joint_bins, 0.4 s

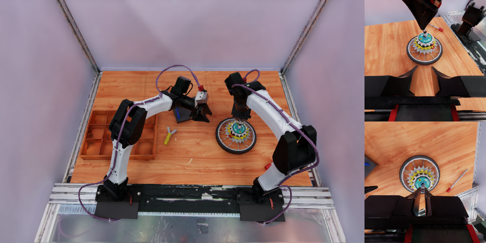R joints 22 93 81 -65 23 37, 307 -234 150, 33 -28 -90, -34 -92 17, 12. L joints -34 123 89 -9 66 40, 335 -93 119, -27 -93 -27, -96 27 3, 39. Camera -181 8 936, 51 3 -86, 2 -100 -2

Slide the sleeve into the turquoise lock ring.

127 130 130 129 128 127 0 128 128 128 128 128 128 113
